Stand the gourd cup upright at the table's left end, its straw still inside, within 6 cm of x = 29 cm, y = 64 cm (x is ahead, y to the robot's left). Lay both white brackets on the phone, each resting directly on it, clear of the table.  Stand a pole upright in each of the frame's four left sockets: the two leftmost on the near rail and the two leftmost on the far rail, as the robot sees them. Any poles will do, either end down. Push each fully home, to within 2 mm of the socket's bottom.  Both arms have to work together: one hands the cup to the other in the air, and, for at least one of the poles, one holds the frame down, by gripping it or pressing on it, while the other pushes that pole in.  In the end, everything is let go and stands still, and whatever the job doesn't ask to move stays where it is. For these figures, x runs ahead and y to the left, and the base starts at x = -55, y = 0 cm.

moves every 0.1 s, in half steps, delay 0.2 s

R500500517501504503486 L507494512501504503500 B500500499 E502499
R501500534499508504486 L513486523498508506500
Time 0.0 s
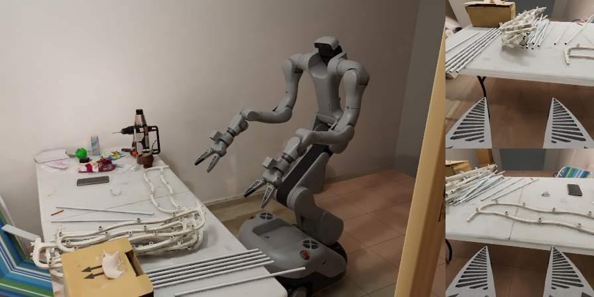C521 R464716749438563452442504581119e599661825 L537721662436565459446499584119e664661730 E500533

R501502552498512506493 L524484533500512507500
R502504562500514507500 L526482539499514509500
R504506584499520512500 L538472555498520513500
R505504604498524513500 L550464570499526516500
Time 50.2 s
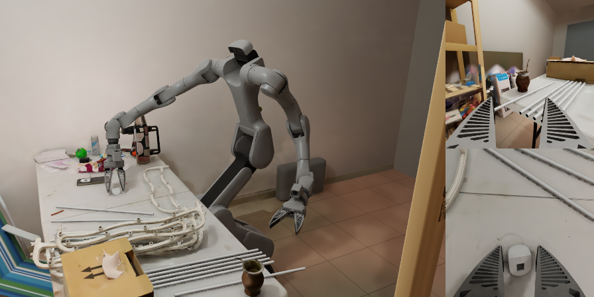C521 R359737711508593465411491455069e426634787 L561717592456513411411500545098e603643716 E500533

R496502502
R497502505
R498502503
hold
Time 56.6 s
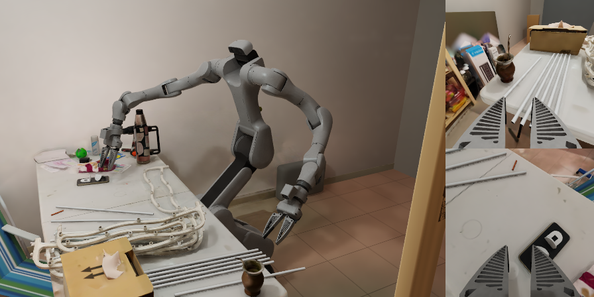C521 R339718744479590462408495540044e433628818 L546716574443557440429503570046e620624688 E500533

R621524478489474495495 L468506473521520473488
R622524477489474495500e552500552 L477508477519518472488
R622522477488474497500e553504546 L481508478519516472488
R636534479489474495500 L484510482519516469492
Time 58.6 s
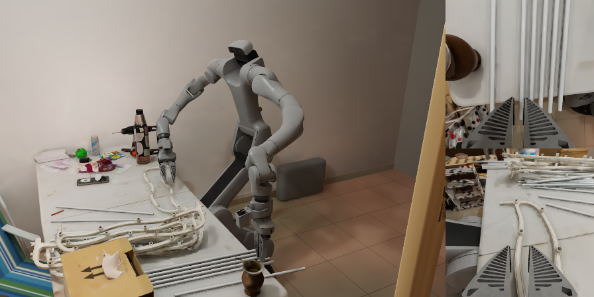C521 R429725717520571432404501472037e464633843 L535727564502600500468501595018e568605623 E500533

R502502504 L489512495
R502502501 L497510498
L501504498
L502500497
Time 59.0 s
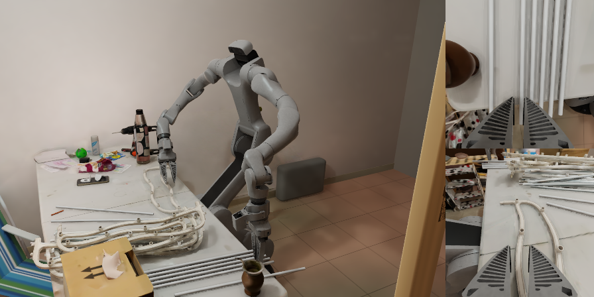C521 R429725717520571433404501472037e465633843 L534729564502600501468500595018e565606622 E500533

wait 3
R500508500
R501514498
R499524494
R500530490
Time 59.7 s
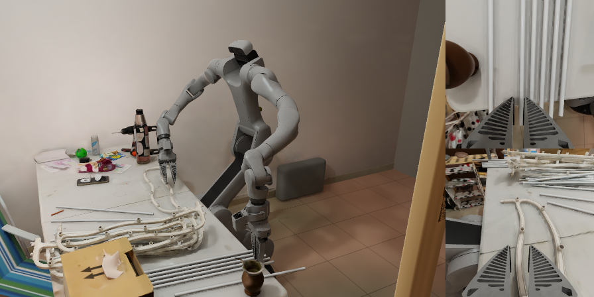C521 R429728718521572433404502473037e465634842 L534729564502600501468500595018e564606622 E500533

R495530489
R494528491
R496522492
R497514493
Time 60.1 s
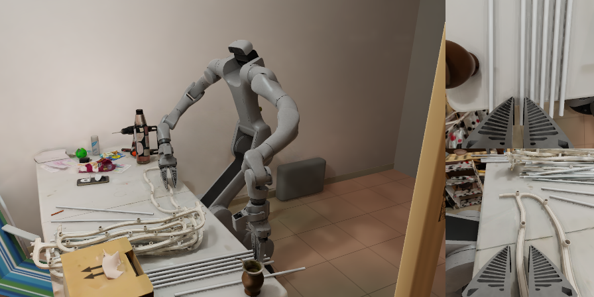C521 R430735717521572433404502472037e466638839 L534729563502600501468500595018e564606622 E500533

R497504493497500501494
R499498494498500499494
R501496496498500499488
R499498497498500499488
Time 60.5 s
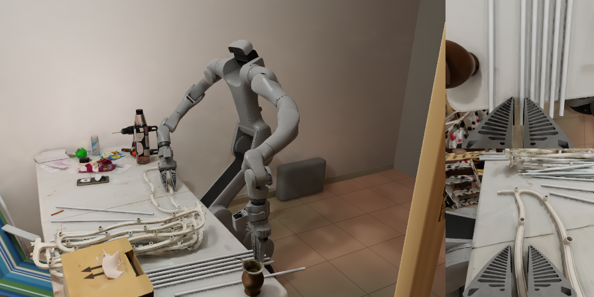C521 R429737717521571433404502473029e466640838 L534729563502600501468500595018e564606622 E500533

R501498498498500499488
R501496496497500501489
R501496498499500502491
R501498498500500500492
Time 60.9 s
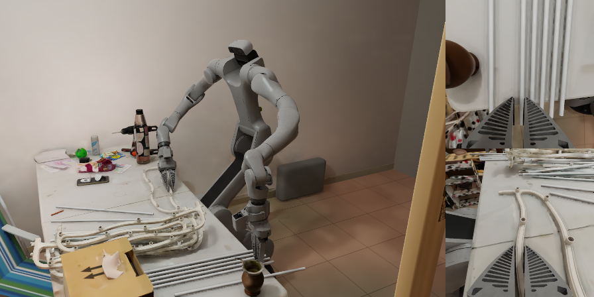C521 R429737717521571433404502472016e466640838 L534729563502600501468500595018e564606622 E500533

R497500501500500500495
R496500502500500500495
R500500500500500500504
R501500498
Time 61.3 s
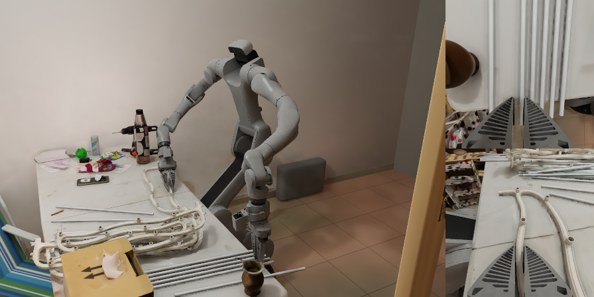C521 R429737717521571433404502472015e467640838 L534729563502600501468500595018e564606622 E500533

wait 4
L497504501
L496508502
L492512504501502498500
L492514504
L488512504
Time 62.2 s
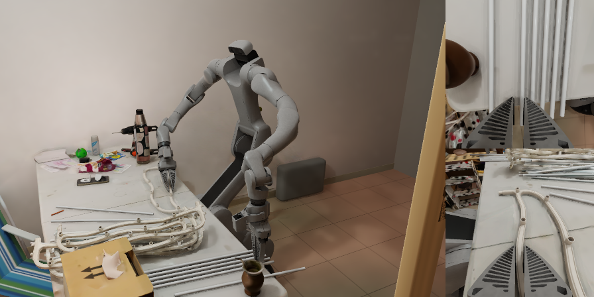C521 R429737717521571433404502472015e467640838 L534731563504600500469501595018e563607622 E500533

L492512504
L495512504
L496514502
L498516503
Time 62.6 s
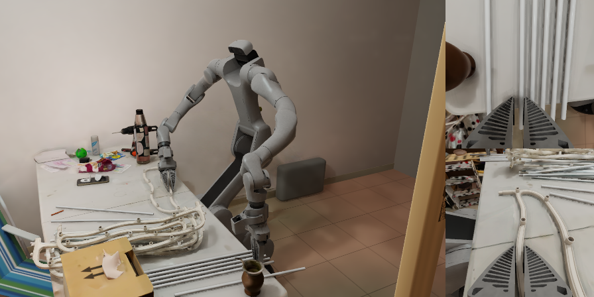C521 R429737717521571433404502472015e467640838 L533733564503600501469500595018e562609622 E500533

L496514502
L496512502
L496512502
L494508501
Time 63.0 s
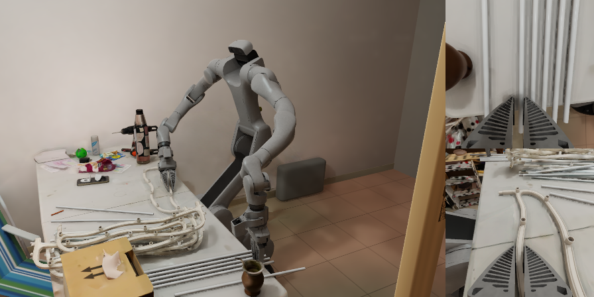C521 R429737717521571433404502472015e467640838 L533736564504600501469500595018e561610622 E500533

L496502502
L494502501
L494502501
L494502501
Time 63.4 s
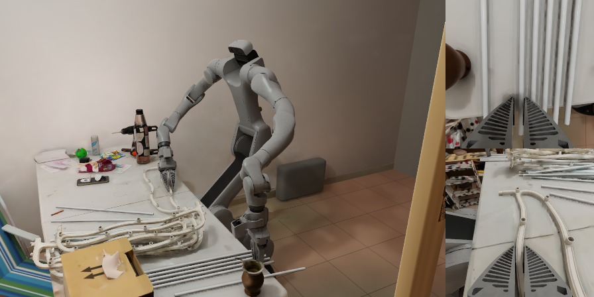C521 R429737717521571433404502472015e467640838 L533736564504600501469501595018e560610622 E500533

L496502502
L496502502
L496502502
L496502502
L496502502
L496502502
L496502502
L496502502
L496500502
L496498502
L496498502502500501481
L496498502502500501481
L496500502502500501491
L496500502500500500491
L496500502500500500491
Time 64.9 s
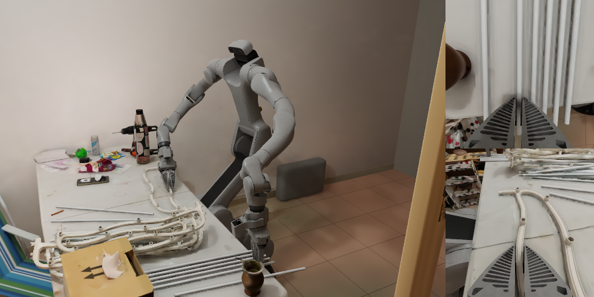C521 R429737717521571433404502472015e466640838 L533736564503600501469500595009e561610622 E500533

L504492505
L513486506
L522474510501500503491
L526468515498500506491
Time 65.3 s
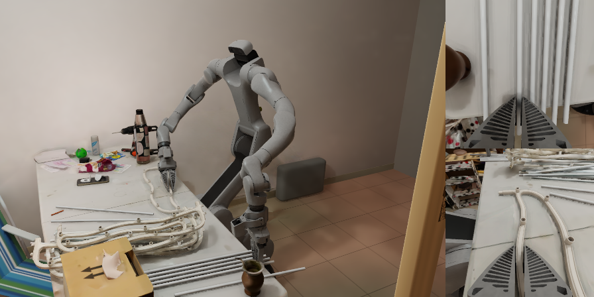C521 R429737717521571433404502472015e466640838 L534734564503600501469500595009e564609623 E500533

L527472521494500508491
L525482527495500511491
L528492534496502509491
L526498532496502509491
